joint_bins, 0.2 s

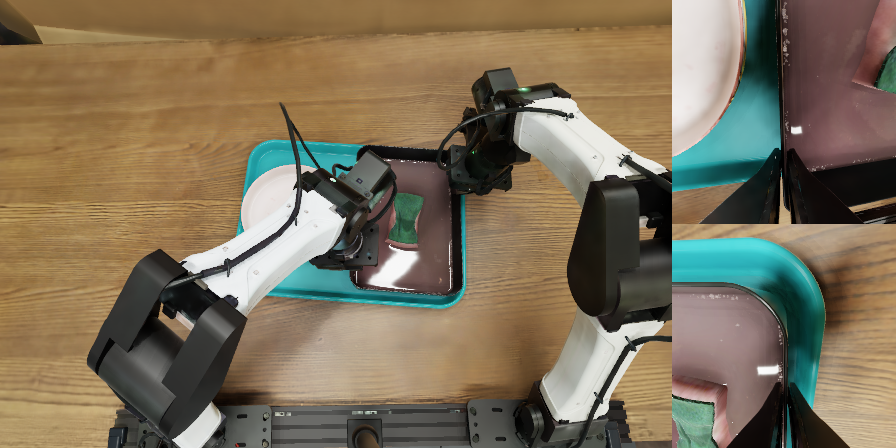R joints 7 120 86 -58 -12 13, 384 -172 46, -2 19 -98, -10 -98 -19, 3. L joints -38 107 70 -51 7 -34, 254 20 60, -5 -14 -99, -8 -99 14, 3. Camera 67 37 788, 33 1 -95, -2 -100 -2

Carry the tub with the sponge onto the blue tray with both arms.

128 129 125 135 129 129 0 128 129 125 134 128 128 0
